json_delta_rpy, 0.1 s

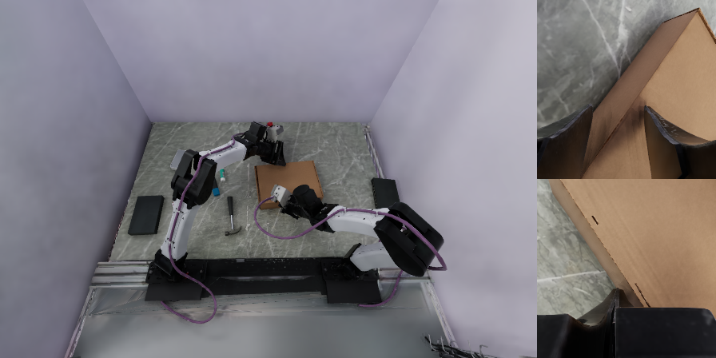R 243 -91 32, 51 54 -67, 85 -44 30, 0. L 443 -72 65, 28 -74 -61, -60 -63 49, 50. Camera -124 5 855, 52 -3 -86, -2 -100 2

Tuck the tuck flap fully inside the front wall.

{"left": {"grip": 0.56}}
